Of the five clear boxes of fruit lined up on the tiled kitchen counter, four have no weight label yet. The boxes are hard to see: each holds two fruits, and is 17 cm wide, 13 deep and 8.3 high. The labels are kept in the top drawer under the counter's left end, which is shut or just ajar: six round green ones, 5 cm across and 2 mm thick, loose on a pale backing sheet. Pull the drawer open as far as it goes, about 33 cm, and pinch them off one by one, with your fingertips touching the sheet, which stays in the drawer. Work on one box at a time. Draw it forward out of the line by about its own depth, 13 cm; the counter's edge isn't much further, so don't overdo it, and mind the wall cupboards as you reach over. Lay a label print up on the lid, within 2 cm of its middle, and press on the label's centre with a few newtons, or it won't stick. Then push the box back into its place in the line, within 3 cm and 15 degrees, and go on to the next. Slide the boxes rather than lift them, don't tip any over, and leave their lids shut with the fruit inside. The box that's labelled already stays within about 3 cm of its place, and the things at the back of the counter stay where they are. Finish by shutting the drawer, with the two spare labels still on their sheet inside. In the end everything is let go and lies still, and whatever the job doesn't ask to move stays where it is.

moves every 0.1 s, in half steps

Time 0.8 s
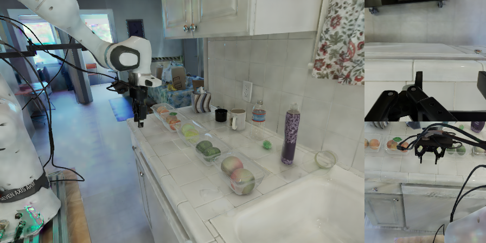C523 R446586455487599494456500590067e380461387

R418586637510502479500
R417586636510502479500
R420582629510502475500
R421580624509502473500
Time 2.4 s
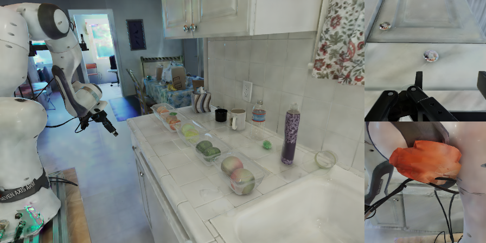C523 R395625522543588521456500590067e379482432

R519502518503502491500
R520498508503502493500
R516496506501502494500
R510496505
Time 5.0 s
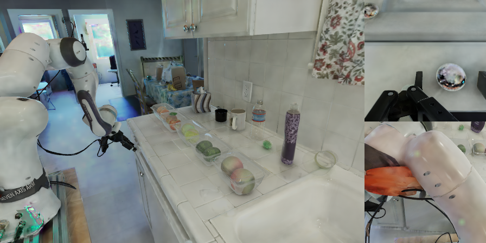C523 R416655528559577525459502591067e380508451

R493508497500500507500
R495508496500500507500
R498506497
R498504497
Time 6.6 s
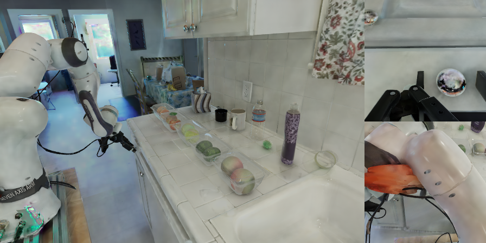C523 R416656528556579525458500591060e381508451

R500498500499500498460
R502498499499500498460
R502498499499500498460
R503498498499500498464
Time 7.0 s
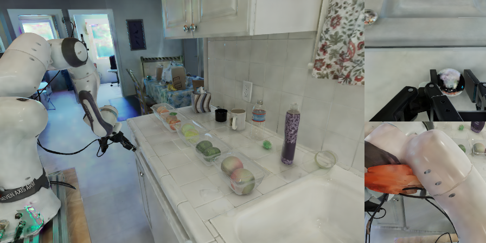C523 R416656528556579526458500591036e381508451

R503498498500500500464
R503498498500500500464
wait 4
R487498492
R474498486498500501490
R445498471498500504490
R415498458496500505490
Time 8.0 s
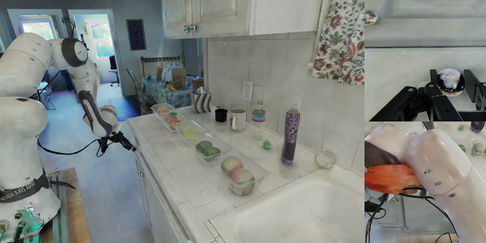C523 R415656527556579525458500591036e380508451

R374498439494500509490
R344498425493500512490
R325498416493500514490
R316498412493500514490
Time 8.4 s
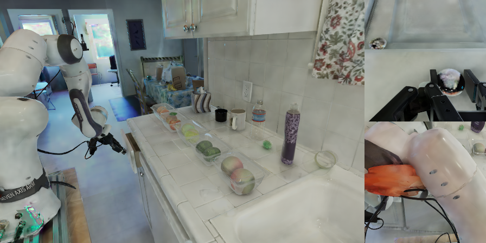C523 R399656520553581524458500591036e376504449

R316498412493500514490
R320498415491500515490
R324498417492500517490
R328498419492502517490
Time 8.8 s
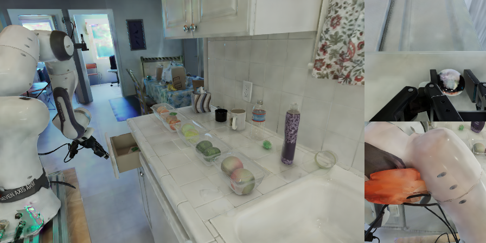C523 R376656510549584522458501591036e370499447

R338498424493502514490
R346498429493502514490
R366498437494502513490
R383498445496502512490
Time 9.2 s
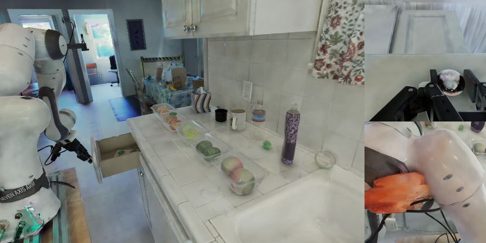C523 R357656501544587520457501590036e364497446

R400498453497502509490
R411498458497502507490
R421498463496502505490e451494487
R428498466e450494485
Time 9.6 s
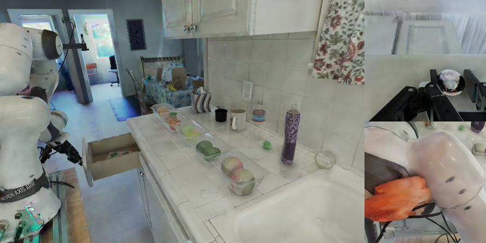C523 R348656497543588520457500590036e361497445

R437498469
R445498474
R454498477
R458498480
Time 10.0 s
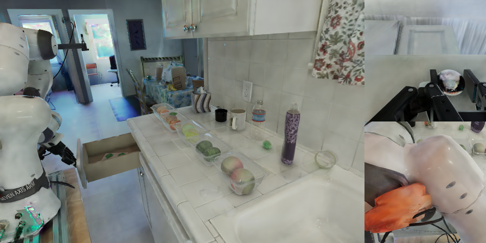C523 R342656494542588519457501590036e357497444

R465498482
R471498485e471494488
R479498490499502503532e473494489
R488498493499502503532
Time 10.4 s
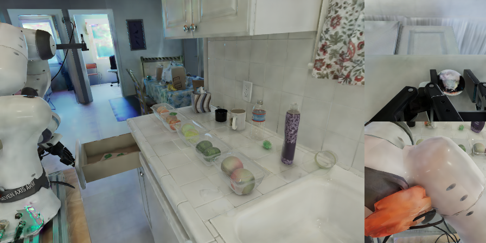C523 R340656493542588520457501590039e355496443

R478478488499502503532
R470458484499504503524
R466414481495504508516
R469378478493504512506
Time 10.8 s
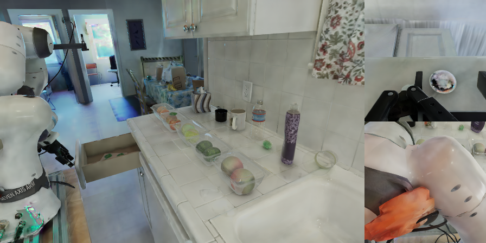C523 R336652493541589519458500591068e355493440

R488340482489502517500e539378396
R511318483488502522500e558366373
R547322495488500522500
R575336506492500520500
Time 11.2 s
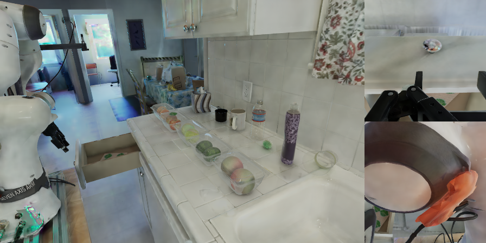C523 R337629495533593515458500591068e361478428

R610366522494500513500
R629390533495500508500
R636408543497500507500
R637418549
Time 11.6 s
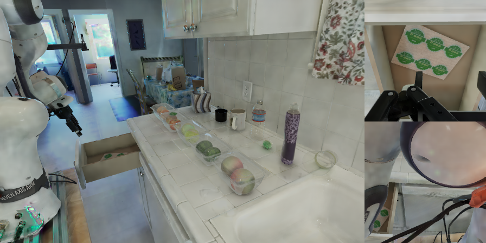C523 R357612503531594513459501591068e370470416

R639422555499500503500
R638424565
R636426573
R637428578
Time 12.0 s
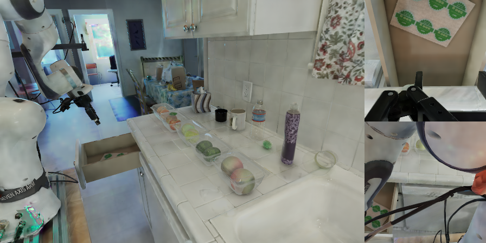C523 R378602511532594514458501591068e374468412

R640434583
R640440586499500503500
R640452593
R638464598
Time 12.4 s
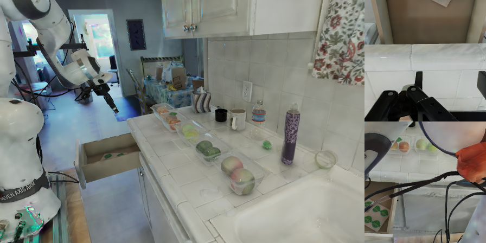C523 R404590524533593515458500591068e380469413

R638474606
R638482613496500505500
R638490620496500505500
R639494624497500507500
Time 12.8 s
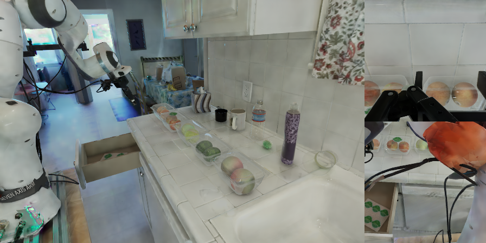C523 R427585537534593515459501591068e388475421

R638502630497500507500
R640506633497500507500
R630510630499498506500
R621514626500498507500
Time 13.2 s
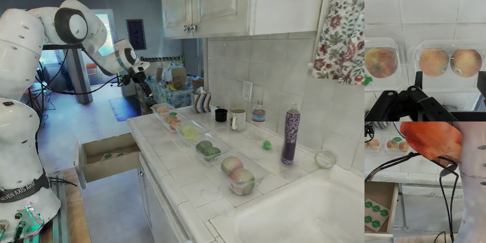C523 R450583552534593514459502591067e397487433

R589516607500498507500
R564516590500498507500
R528514565500498507500
R505510547500498507500
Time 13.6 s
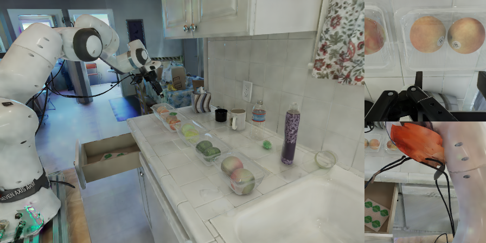C523 R462585561534593513460502591067e402500441

R489508534500496507500
R480504525500496507500
R477504520500496507500
R475506516500496507500
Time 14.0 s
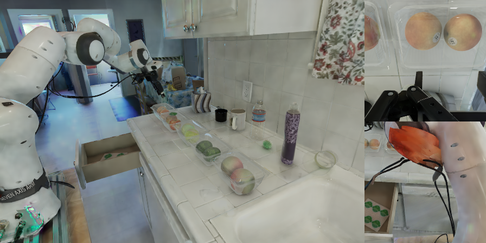C523 R462585564533593513459501591067e403503442

R480506513
R488506508
R497504502
R503500498
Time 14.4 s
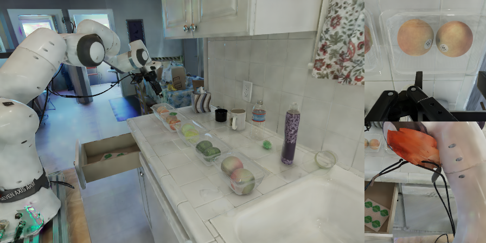C523 R459586566531594514458500591067e402505443

R505498497
R505498497
R502498496
hold
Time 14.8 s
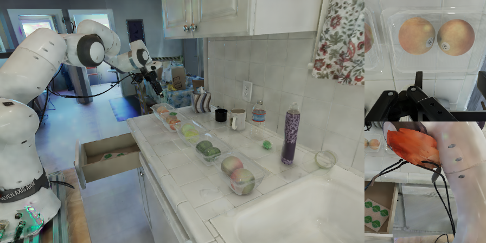C523 R460586565531594514458501591067e402505443

hold
hold
R522504505506498494500
R547510510511496488500
R592524521522490479500
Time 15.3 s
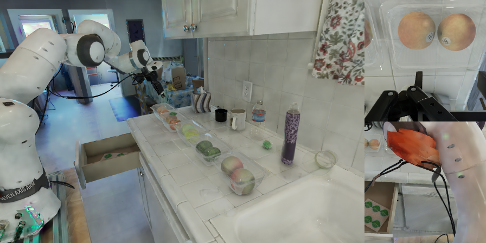C523 R462585566532593515458500591067e402505443

R628538528530484469500
R637554527532482465500
R631562524531482463500
R590580520521486474500
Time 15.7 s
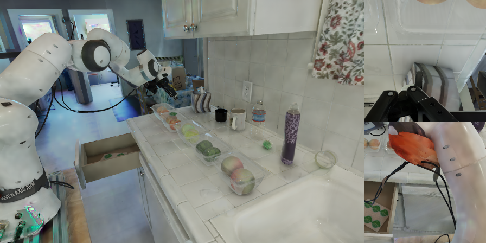C523 R482591570545584531451494587067e408510443

R553594518515492486500
R519594518510496493500
R506586520507498496500
R492560513507498496500
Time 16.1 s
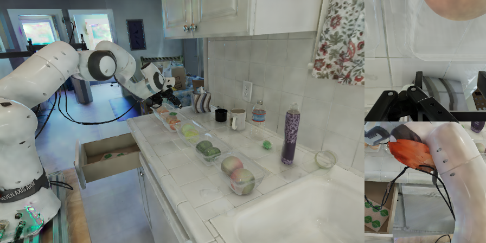C523 R487607570547580536448493585067e411519446

R482536505507500496500
R469516496503500498500
R456504488501502502500
R433502470492504513500
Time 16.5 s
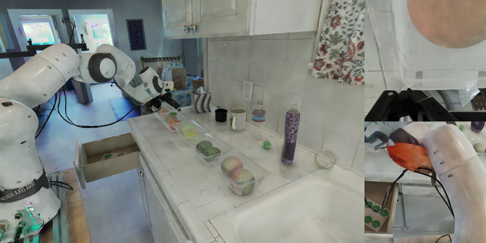C523 R484610571547580536448492585067e410521446

R414502453484506523500
R395506437476506533500
R379510431473508539500
R372512428470506541500e486426475
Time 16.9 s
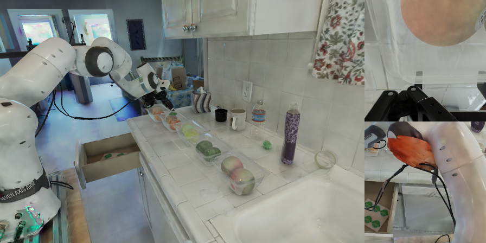C523 R475610566540587528452494588067e408515445

R372510428470504541500e487436477
R377510430471504540500
R381508432473504539500
R402506442478504531500
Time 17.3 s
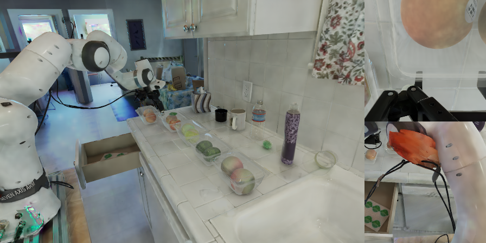C523 R459612558524596513456499590067e406509444

R423502452483502525500
R451500465489500517500
R469498475493500512500
R491480489498500508500
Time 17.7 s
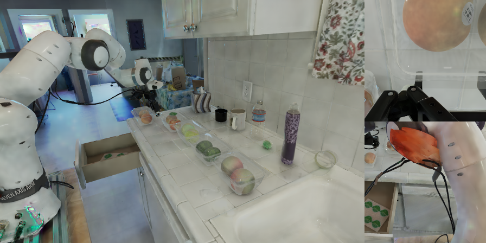C523 R452613554515599506458501591067e406508443

R506464501499500506500
R510434508
R510412512
R496398505
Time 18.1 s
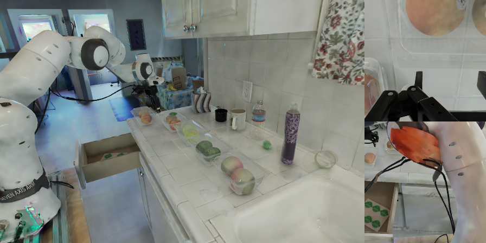C523 R454605555515599505458502591067e406506443

R483392497
R457410478500498507500
R433430463500498507500
R396462439497500507500
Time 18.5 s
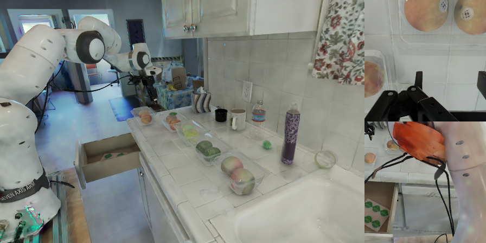C523 R450593556514599506458500591067e404501441

R366482416497500507500
R346494403497502507500
R335496393
R333502387499504503500
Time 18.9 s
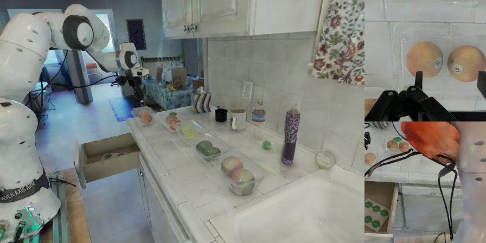C523 R431592548509600504456501590067e398489434

R334508384499506503500
R341526382499506503500
R350540383499504506500
R363564386500504507500
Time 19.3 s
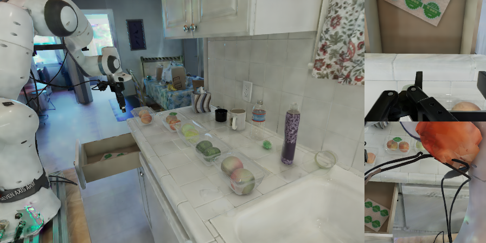C523 R404597532505600501457502590067e390479426

R375582393500504507500
R394608407500504507500
R407624420500504507500
R431630442502504506500
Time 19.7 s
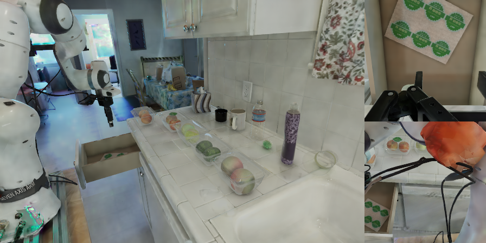C523 R389614519501600498458502591067e388478425

R451632465
R474608486
R489584498
R494548506505500497500
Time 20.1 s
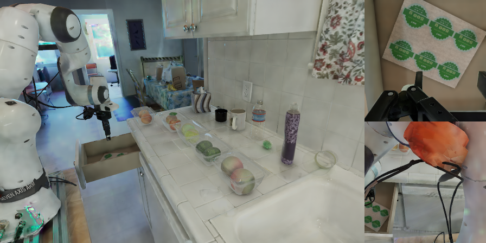C523 R385630514498600497459502591067e389483432

R495520510505498497500
R494502513507498496500
R495496515506498494500e489498502
R494496513506498494500
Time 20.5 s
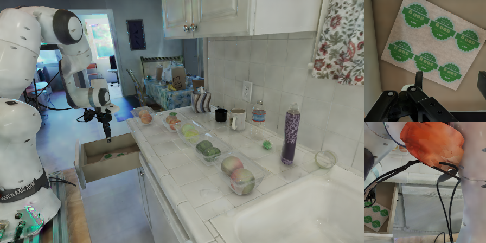C523 R385632515499600498459501591067e390485433

R493496512504498495500
R493496507
R498496504
hold
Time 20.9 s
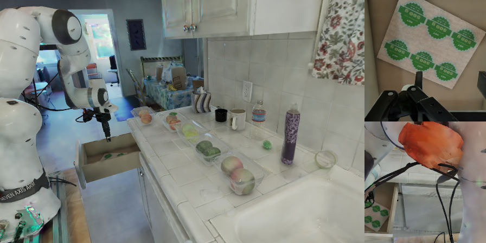C523 R384632516500600499458501591067e388485433

hold
hold
hold
R493508504500480500500
R486520512500458500500
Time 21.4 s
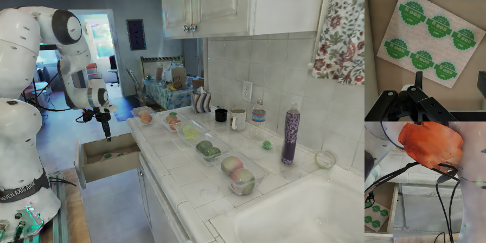C523 R384632516501600499454501589067e389485434

R479532519501436502500
R470542524499424503500
R466550529499418506500
R466554532499416506500
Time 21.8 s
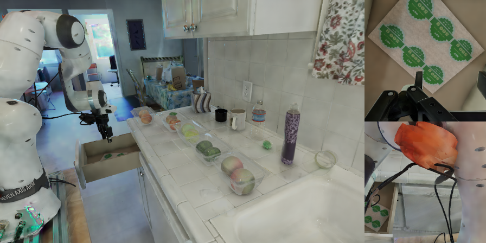C523 R380636518503600500426502567067e390488436

R469556532497410507500
R472556530497406507500
R474558529496404505500
R477558527496402505500
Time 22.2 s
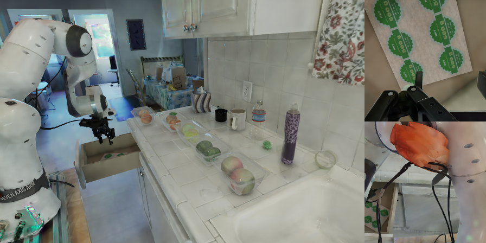C523 R377643522502600501403502526067e392495441

R478574524496430505500
R478590524496458505500
R482588519496480505500
R484582515498490504500
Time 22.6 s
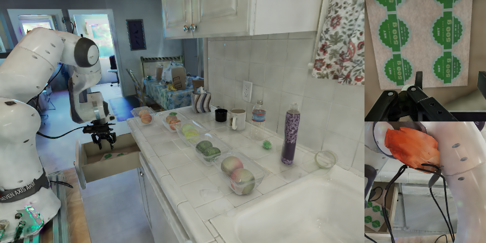C523 R375652523501600500400501505067e395503445

R488556515499494503500
R493534514
R496516512
R498508511
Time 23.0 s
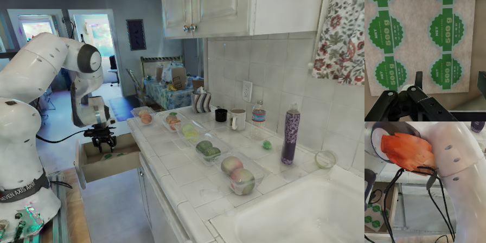C523 R373658524501600500400501504067e395508448

R498506508
R499506503
R499506498
R499504498
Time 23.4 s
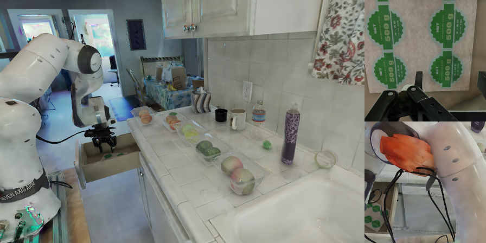C523 R373659525501600500400501503067e395509449

hold
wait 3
R500512500
R500526500
R500538500
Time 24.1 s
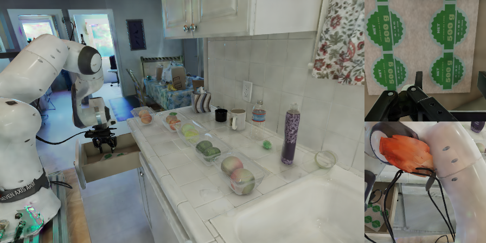C523 R373660525500600500400500502067e395511449

R501544502
R499542503
R501536504
R501524504
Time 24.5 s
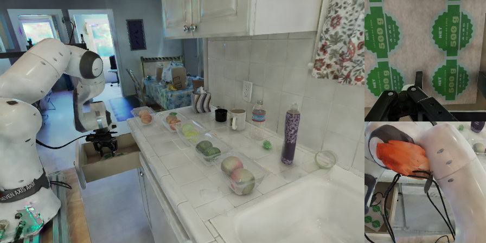C523 R373666525500600500400500503067e394514451

R501514504
R501508504
R499510503
R501510502
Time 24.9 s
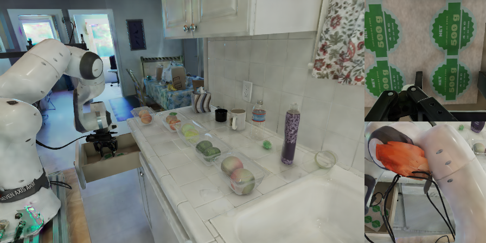C523 R373666525500600500400500503068e394515451

R500508500
R500508500
R500508500
R500508500
R500508500
R500508500500498500460
R500508500500498500460
R499510498500498500460
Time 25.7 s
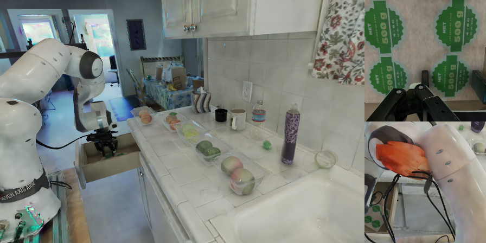C523 R374666526501600501400501503052e394515451

R493514493498500501460
R491516489498500501460
R491516489498500501460
R491516489498500501460
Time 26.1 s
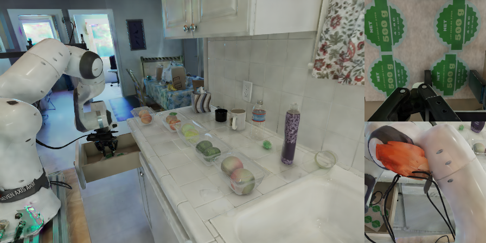C523 R375665526501600501400501503049e394514451

R491516489
R491516489
R491516489
R491516489
R491498489
R491480489
R491446489
R491414489
R494362487498504501490
R500322478496508501490
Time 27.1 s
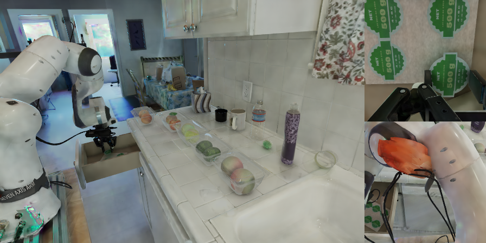C523 R373660529500600503400500502049e394511450

R506302470493518500490
R510296460493526500490
R529302464493536500490
R547312469494546499490
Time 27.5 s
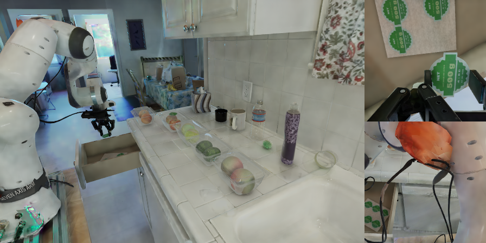C523 R374633532500600503401500512049e394495440

R573326481499562498490
R590338491501574497490
R604354499502580496490
R613366508503582498490
